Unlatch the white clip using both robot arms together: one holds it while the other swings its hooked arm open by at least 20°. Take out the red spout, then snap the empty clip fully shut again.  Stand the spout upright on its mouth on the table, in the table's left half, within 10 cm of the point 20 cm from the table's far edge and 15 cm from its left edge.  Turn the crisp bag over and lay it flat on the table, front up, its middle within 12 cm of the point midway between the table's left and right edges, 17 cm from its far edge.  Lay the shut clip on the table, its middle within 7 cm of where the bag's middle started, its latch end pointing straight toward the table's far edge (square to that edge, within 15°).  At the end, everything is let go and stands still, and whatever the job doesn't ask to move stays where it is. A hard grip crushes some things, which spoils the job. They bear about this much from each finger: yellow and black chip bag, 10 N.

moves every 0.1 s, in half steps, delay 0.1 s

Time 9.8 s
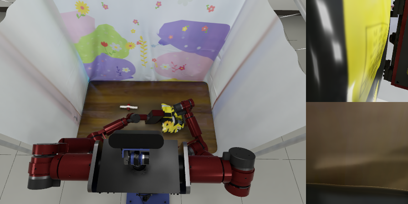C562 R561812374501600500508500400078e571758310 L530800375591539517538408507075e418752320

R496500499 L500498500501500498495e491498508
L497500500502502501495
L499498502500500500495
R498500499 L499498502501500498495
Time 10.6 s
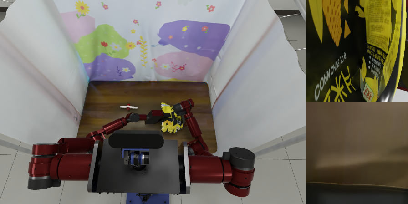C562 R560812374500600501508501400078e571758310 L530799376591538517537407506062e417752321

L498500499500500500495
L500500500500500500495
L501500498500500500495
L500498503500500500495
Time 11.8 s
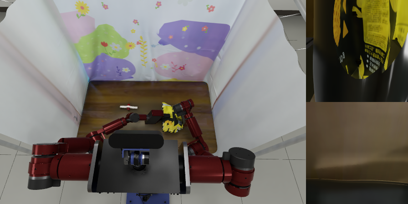C562 R560812374500600500508500400078e572758310 L530799376591537517537407506046e416752321

L498502499500500500495
hold
hold
hold
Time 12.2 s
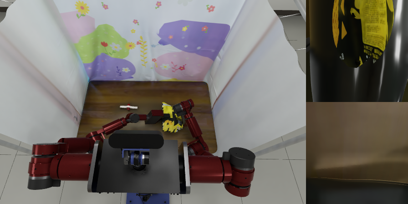C562 R560812374500600500508500400078e572758310 L530799375591537517537407506043e416752321

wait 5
R513494503
R526486502
R552466502 L500492500
R572448502 L500484500
R571434496502506504500 L496464502500502503500
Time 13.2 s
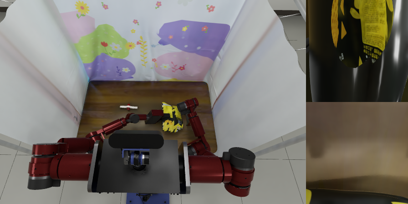C562 R570805374500600500508500400078e576758311 L530797375591537517537407506043e415753321

R564426491502514507500 L493448502502504507500
R537430485505536514500 L479450511523510510500
R509436479506554522500 L467454520541518509500e472504507
R494444475505556526500 L460460532559524512500e471500511
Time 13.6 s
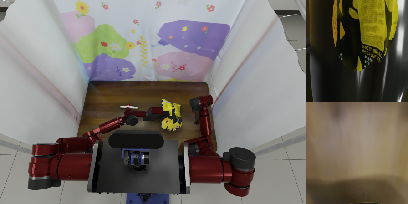C562 R578790370490599503482502402078e578758313 L525787377590541516543410488043e409753324

R488450476508556526500 L461460541570524514500
R489464484505540519500 L469454544574520519500
R491478488503524512500 L476448547577516521500
R496488495501512506500 L482444547580514521500e494502501
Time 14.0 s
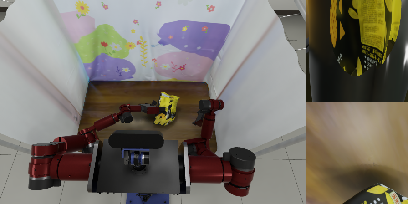C562 R577782366478597512452500412078e573758312 L519777387588541525547439436043e403752327

L483446545577514521500e499504494
L487464540570514524500
L485482539567514528500
L484500541566514536500
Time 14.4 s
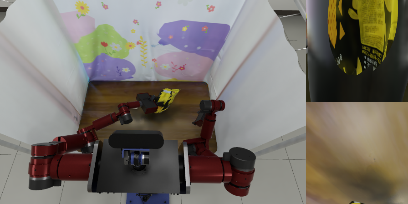C562 R577782366477597512451500413078e572758312 L515769396583540539545493411043e403751328

L483512545570514541500e512498501
L483516545567516544500e516500495
L486518542563516543500
L486522545559518548500
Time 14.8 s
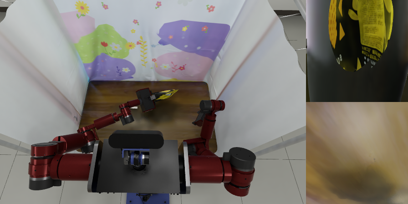C562 R577782366477597512451500413078e572758312 L512772406575542551526552419042e404748330

L484530543554518554500
L483528545555520557500e522478514
L484528543552520557500e528484506
L489534534539516548500
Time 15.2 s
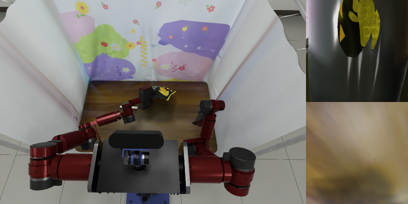C562 R577782366477597512451500413078e572758312 L507780415563549560485583447042e407744334

L491536528530514540500
L494546518510508530500
L500556507494504521500e547480498
L503540502492502514500e543490490
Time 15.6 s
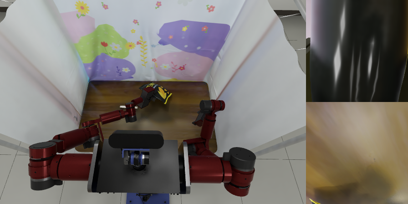C562 R577782366477597512451500413078e572758312 L505791420554558561461581457042e413739336

Re510504497 L505526496491500506500
Re510504497 L504510498
hold
hold
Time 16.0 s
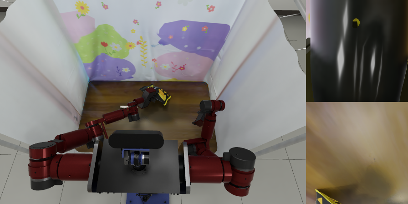C562 R577782366477597512451499413078e573758311 L506794419553562558459579454042e417738335

hold
hold
hold
hold
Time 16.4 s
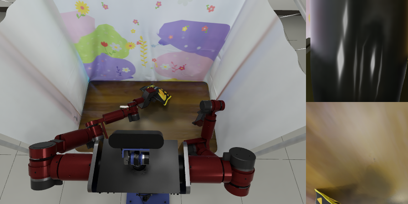C562 R577782366477597512451499413078e573758311 L506794419553562558459579454042e417738335

hold
L502500501500500500536
L502500501499500502536
L502500504498498503520
